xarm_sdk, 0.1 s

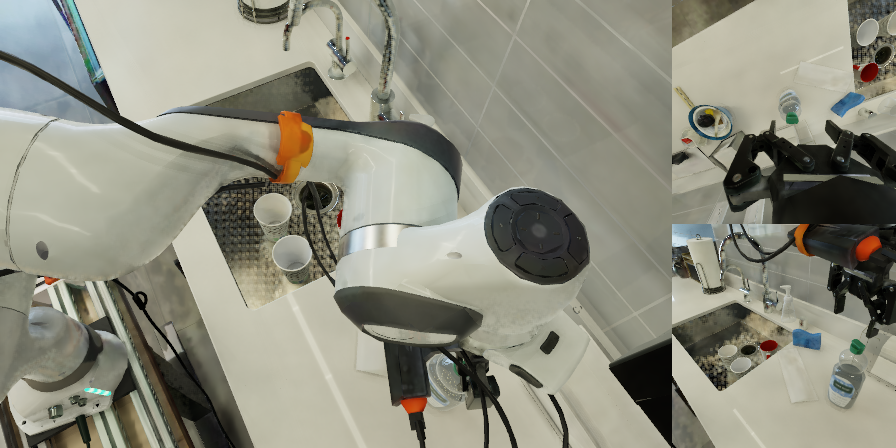R 521 -374 282, 7 -3 -100, 43 90 0, 87. Camera 314 -414 895, 24 40 -88, 86 -52 0
arm.set_servo_cartesian([521.2, -373.7, 282.1, 179.9, 4.7, 154.6])
arm.set_gripper_position(841)

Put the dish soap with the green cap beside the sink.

arm.set_servo_cartesian([530.7, -386.9, 274.7, 180.0, 4.8, 153.7])
arm.set_gripper_position(847)
